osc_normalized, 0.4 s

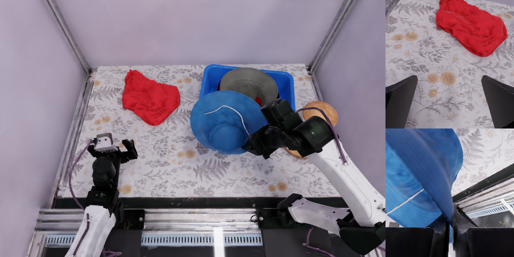R 172 -143 268, 41 26 -87, -68 -54 -49, 2. L 259 308 128, 99 7 -14, 9 -98 15, 92. Camera -186 16 976, 51 1 -86, 0 -100 -2

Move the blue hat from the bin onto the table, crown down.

[-0.247, 0.091, -0.126, -0.003, -0.010, 0.269, 1.00, 0.000, 0.000, 0.000, 0.000, 0.000, 0.000, -1.00]
